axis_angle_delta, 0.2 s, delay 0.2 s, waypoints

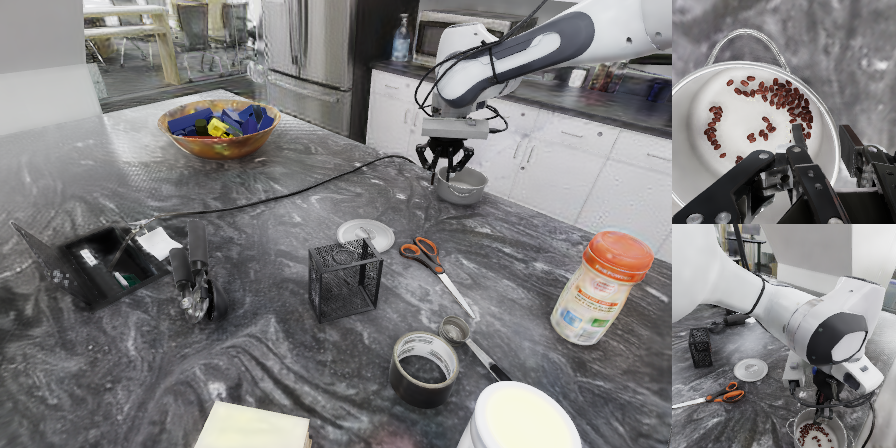R 599 -262 38, -7 0 -100, 94 33 -7, 30. Camera 385 581 473, 42 -70 -58, -84 -54 4

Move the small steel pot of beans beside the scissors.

position: 0.6 -0.1 -0.6; rotation: -0.36 -0.92 -0.14 1.4; gripper: 0.0
